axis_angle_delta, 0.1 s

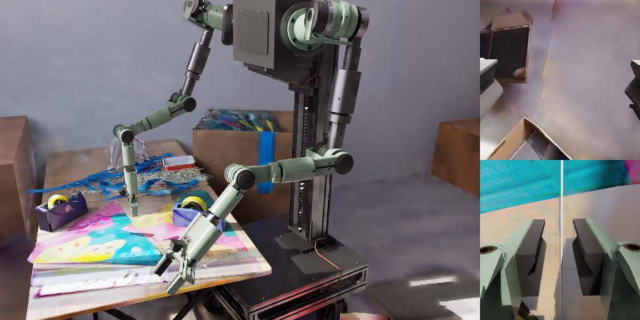R 507 -317 27, 0 1 -100, -15 -99 0, 19. L 668 460 208, 72 0 -69, -1 -100 -1, 75. Base. Camera 965 1351 869, -47 -81 -34, -86 50 0

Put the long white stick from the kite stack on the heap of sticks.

right position: 0.0 0.0 -0.3; gripper: 2.0
left position: 0.0 0.0 0.0; rotation: 0.91 0.36 -0.21 0.1
base: 0.0 0.0 0.0
